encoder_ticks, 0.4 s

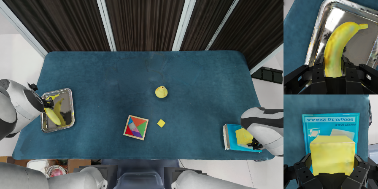R joints -17 1 -33 -159 1 160 -3, 239 -549 77, -1 -1 -100, -100 6 1, 79. L joints 12 11 23 -150 -14 166 -33, 357 527 66, 7 6 -100, 58 -81 -1, 31. Camera 104 -12 877, 40 1 -92, 3 -100 0
1854,2062,1669,235,2057,3874,2016,79,2189,2178,2306,337,1886,3932,1676,31

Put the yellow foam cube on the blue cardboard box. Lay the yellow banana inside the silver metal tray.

1845,1970,1655,233,1947,3792,2093,85,2236,2245,2240,359,1795,3972,1711,0
